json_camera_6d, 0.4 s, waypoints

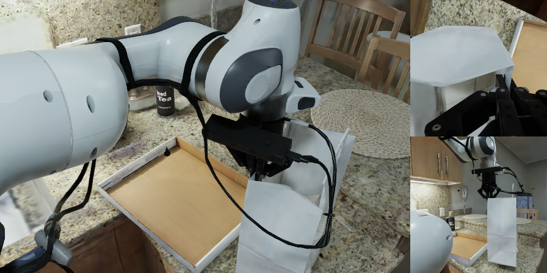R 98 82 738, 2 77 63, -87 -30 40, 5. Camera 867, 0 -78 -62
{"arm": {"position": [0.098, 0.082, 0.738], "rotation": [-0.498, 0.558, -0.663, -0.867, -0.300, 0.398], "gripper": 0.005}}

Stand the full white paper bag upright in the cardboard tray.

{"arm": {"position": [0.058, 0.018, 0.732], "rotation": [-0.527, 0.534, -0.661, -0.850, -0.331, 0.410], "gripper": 0.000}}
